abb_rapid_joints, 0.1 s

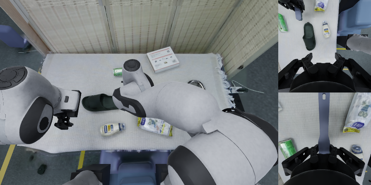R joints 15 20 12 -126 -4 146 76, 501 7 102, 0 4 -100, -100 3 0, 32. L joints 0 -40 0 -155 1 113 45, 326 255 307, -2 1 -100, -100 0 2, 85. Camera 187 -24 903, 38 -2 -93, 0 -100 2
T_ROB_R: MoveAbsJ [14.7,19.6,11.9,-125.6,-4.3,145.9,76.5], vmax, fine, tool0;
T_ROB_R: g_MoveTo 32.1;
T_ROB_L: MoveAbsJ [0.5,-40.4,-0.1,-154.5,0.5,113.3,45.0], vmax, fine, tool0;
T_ROB_L: g_MoveTo 84.9;

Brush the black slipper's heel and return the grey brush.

T_ROB_R: MoveAbsJ [19.2,21.9,11.6,-121.6,-7.2,142.8,83.3], vmax, fine, tool0;
T_ROB_R: g_MoveTo 0.0;
